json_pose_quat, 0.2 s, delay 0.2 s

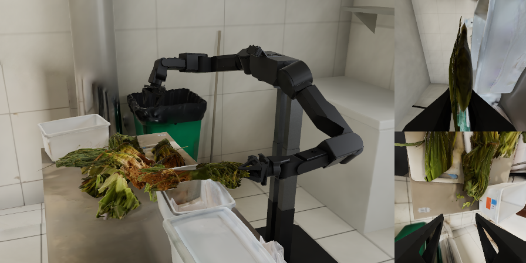R 501 -397 215, 39 21 -90, 90 12 42, 62. L 393 501 201, 100 -2 5, 5 -1 -100, 23. Camera 987 1685 833, -32 -88 -34, -94 34 0
{"right": {"position": [0.501, -0.397, 0.215], "rotation": [0.082, 0.628, 0.744, 0.213], "gripper": 0.062}, "left": {"position": [0.393, 0.501, 0.201], "rotation": [0.505, -0.485, 0.489, -0.521], "gripper": 0.023}}

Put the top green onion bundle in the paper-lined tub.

{"right": {"position": [0.502, -0.397, 0.217], "rotation": [0.081, 0.627, 0.744, 0.217]}, "left": {"position": [0.397, 0.512, 0.180], "rotation": [0.513, -0.489, 0.484, -0.513], "gripper": 0.000}}
